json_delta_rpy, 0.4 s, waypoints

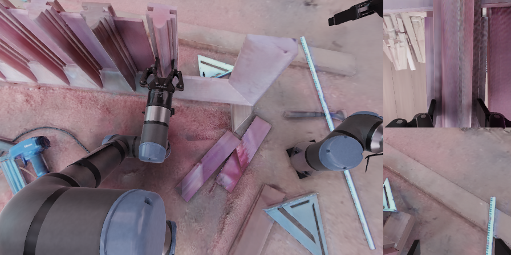R 374 -461 419, 47 1 -88, 3 -100 0, 87. L 468 63 324, 91 -41 -1, 41 91 5, 50. Camera 90 105 891, 24 -8 -97, -33 -94 0

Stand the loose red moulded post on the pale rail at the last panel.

{"left": {"position": {"x": 6.8, "y": 15.8, "z": -1.4}, "rotation": {"roll": -1.5, "pitch": 0.5, "yaw": 0.0}, "grip": 0.12}}
